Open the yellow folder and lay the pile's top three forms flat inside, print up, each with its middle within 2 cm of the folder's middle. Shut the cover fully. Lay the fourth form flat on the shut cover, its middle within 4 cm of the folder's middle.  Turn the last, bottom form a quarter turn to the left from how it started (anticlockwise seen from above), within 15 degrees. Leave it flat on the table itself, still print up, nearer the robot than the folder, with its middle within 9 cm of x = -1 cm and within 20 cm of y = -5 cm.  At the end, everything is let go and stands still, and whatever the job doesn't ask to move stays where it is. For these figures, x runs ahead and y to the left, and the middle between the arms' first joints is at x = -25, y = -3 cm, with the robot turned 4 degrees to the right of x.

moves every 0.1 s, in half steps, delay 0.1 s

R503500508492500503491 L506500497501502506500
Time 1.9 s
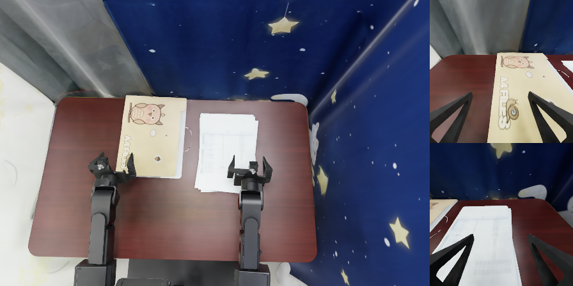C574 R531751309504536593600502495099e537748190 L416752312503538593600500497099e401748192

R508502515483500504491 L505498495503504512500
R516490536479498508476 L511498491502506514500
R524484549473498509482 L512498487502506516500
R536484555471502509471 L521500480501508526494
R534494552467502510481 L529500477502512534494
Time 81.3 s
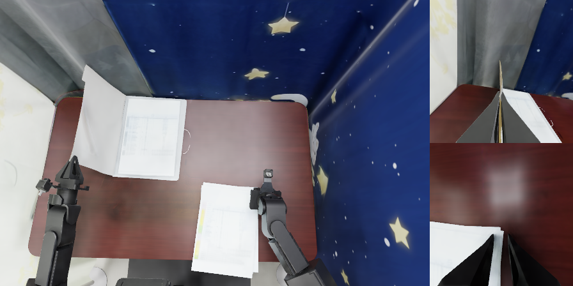C574 R541769280490592539599512497025e585722196 L394718302510493599596476489002e369732181

R499502492502500498500
R499502494
R497502492502498500500
R497502492
R499502492502500498500
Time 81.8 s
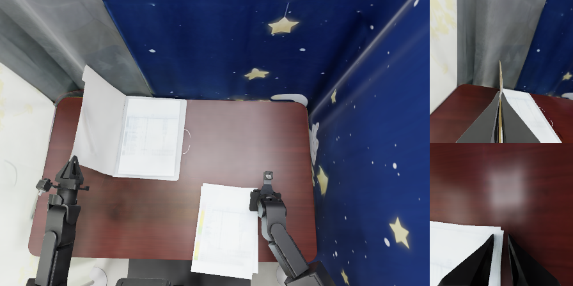C574 R540769279490591541599513497025e585722194 L394718302510493599596476489002e369732181

R500502496
R498502496
R498502496
R498502496
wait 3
R483484490504500498500
R468464480508500499500
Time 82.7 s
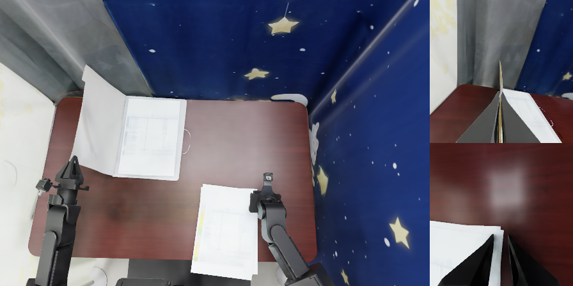C574 R541769278490591541599512497025e585722192 L394718302510493599596476489002e369732181

R450456462514498502507
R443452457520498502507
R445452459520498502505
R457458456518498504515
R468460452520500504514
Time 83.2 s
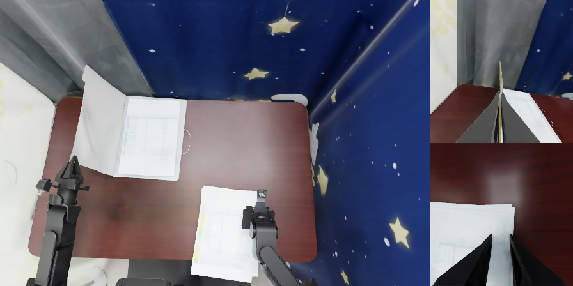C574 R534766264494589545599510495034e583722183 L394718302510493599596476489002e369732181

R477464441518500502509
R480468465514500504500
R484464470517504508509e487488440
R488462464523508513509e484476417
R487468440518510518506
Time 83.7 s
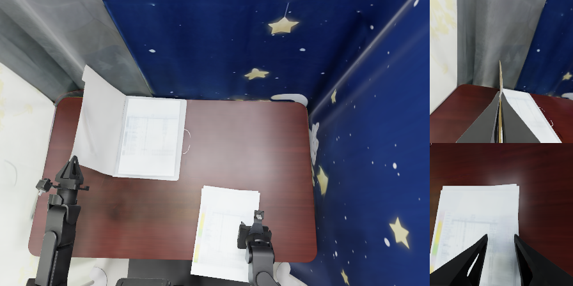C574 R530763248492584554599514493052e581717165 L394718302510493599596476489002e369732181

R492466449519512525500
R498460464522518531500
R506464466520520531500
R507468473520520531500
R509470477520520531500e471440424
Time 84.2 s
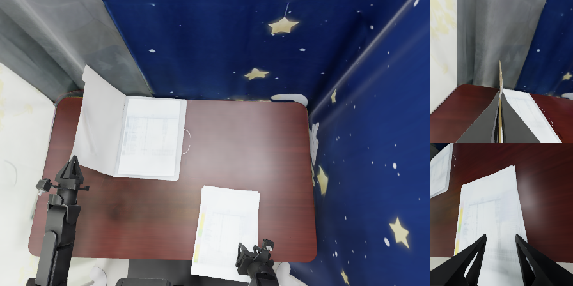C574 R528760234479575563591539484053e579703144 L394718302510493599596476489002e369732181

R515478474519520528500e468442430
R522490468515522528500
R522496466515520528500
R520496468515520528500
R520498466513520528500
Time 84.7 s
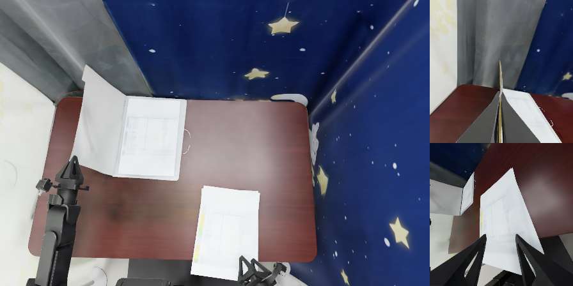C574 R527754223468555577568570478053e574687129 L394718302510493599596476489002e369732181

R520498466513520528500
R519500464513520528500
R519502464513520528500e471490476
R517504464513520528500e470498478
R516510466513522528500
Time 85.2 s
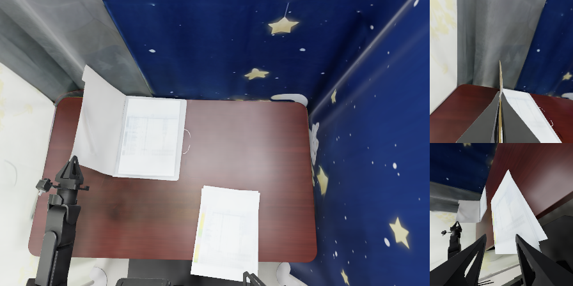C574 R528752213466538586543588478053e570680124 L394718302510493599596476489002e369732181

R512518465511520529500
R504532464510518531500
R502540470512518532500
R502548486511516526500
R500546500510512517500
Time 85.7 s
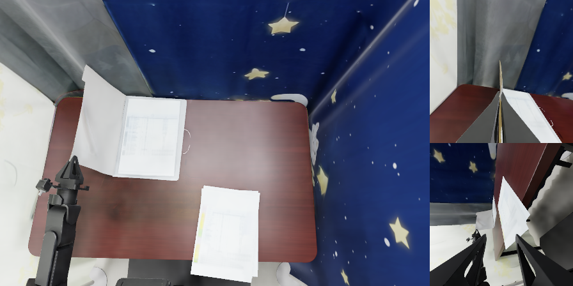C574 R530755202472522594513597481053e566683122 L394718302510493599596476489002e369732181

R499536506510510513500
R501524512509508509500
R499520522508504503500
R501514528508502501500
R500514532508502501500
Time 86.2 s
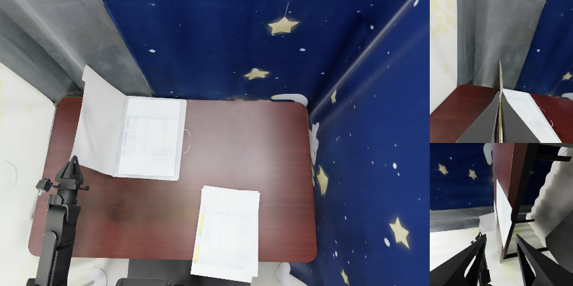C574 R530762198476518595504598483053e564691123 L394718302510493599596476489002e369732181

R500514530508502501500
R500514530508502501500
R500514532508504501500
R500508532508504501500
R498502530508502501500
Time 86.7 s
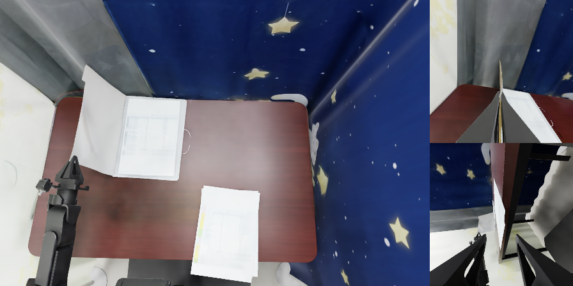C574 R530766199476518595504598482053e563694125 L394718302510493599596476489002e369732181

R501498528508502499500
R501496528510502499500
R501496528510502499500
R502498531508502499500
R501498524506502501500
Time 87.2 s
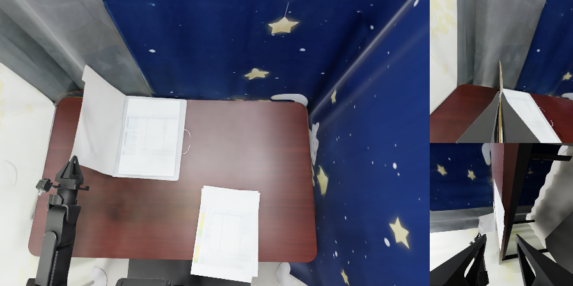C574 R530766200476516596503599484053e563695125 L394718302510493599596476489002e369732181

R501496512
R499496506
R499496506
R499498506
R500498504
hold
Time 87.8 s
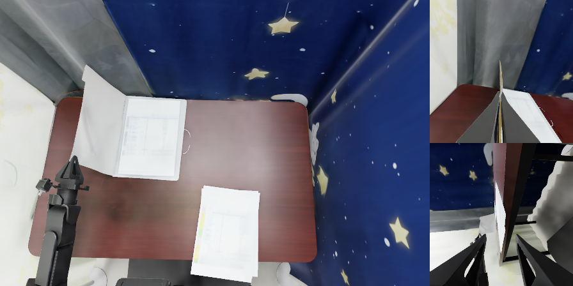C574 R530766202476515596503599486053e563697126 L394718302510493599596476489002e369732181

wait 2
R500500504500500500495
R499500508500500500495
R499500512500500500494
R500496516502500500494
R499494512504500500494
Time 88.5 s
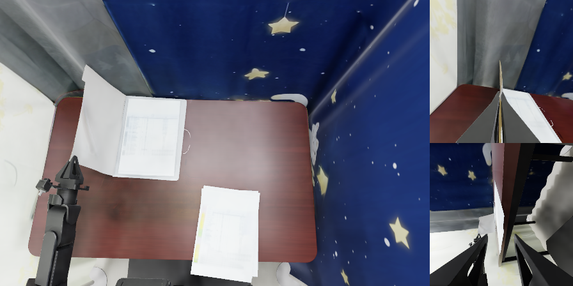C574 R530767203477516596504599485046e563698126 L394718302510493599596476489002e369732181

R499494508
R500496504
R500496502
R500496502
R500496502
R500496502
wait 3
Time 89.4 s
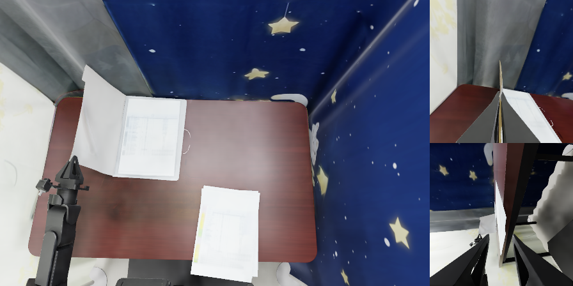C574 R530766204476514596503599486042e563698126 L394718302510493599596476489002e369732181

hold
R500500502
R502500504
R502500504
hold
R502502502498500500495
R502502502498500500495
R502500502500500500490
R502500500500500500490
